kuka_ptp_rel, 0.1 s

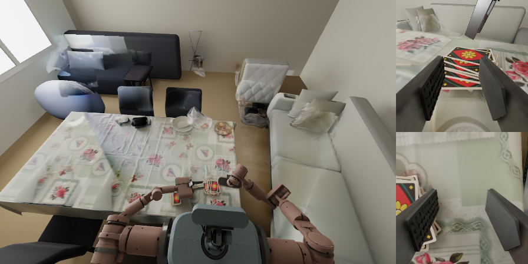R joints -45 90 38 -100 21 115 63, 425 -126 62, 34 -2 -94, -9 -100 -1, 51. L joints -92 -68 138 -110 -63 28 48, 401 53 69, 31 -92 -25, -95 -32 1, 36. Camera -82 57 1199, 66 4 -75, 8 -100 1

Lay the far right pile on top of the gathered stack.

R: PTP_REL {A1 0.36, A2 -1.30, A3 0.86, A4 -2.36, A5 1.27, A6 1.76, A7 0.06}
R: GRIP(51.9)
L: PTP_REL {A1 -4.98, A2 7.52, A3 9.19, A4 -0.29, A5 -2.38, A6 -9.86, A7 -3.27}
L: GRIP(35.9)
